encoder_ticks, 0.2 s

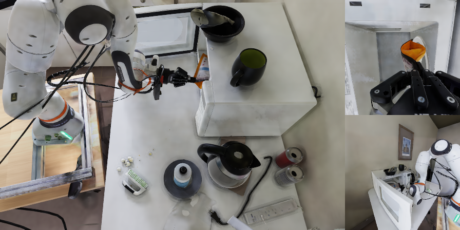R joints 0 34 19 -141 -145 95 77, 595 62 119, 94 -32 -10, -9 4 -99, 6. Camera 357 -515 960, 11 45 -89, 97 -24 0
2049,2436,2262,448,398,3127,2927,6

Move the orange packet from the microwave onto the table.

2049,2435,2263,446,400,3116,2923,0
